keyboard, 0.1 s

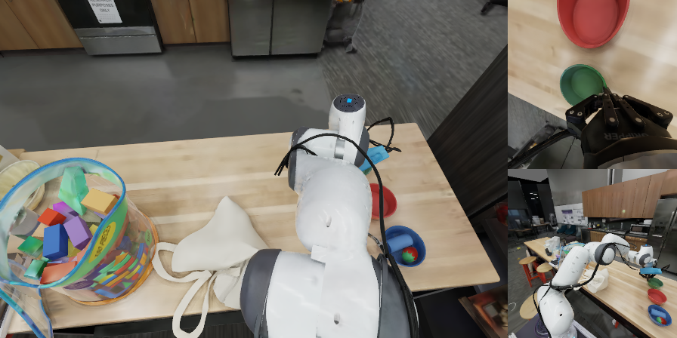R 288 783 495, 22 97 9, -89 24 -39, 3. Camera 826, 0 85 53, 100 0 0

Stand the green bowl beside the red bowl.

> x3
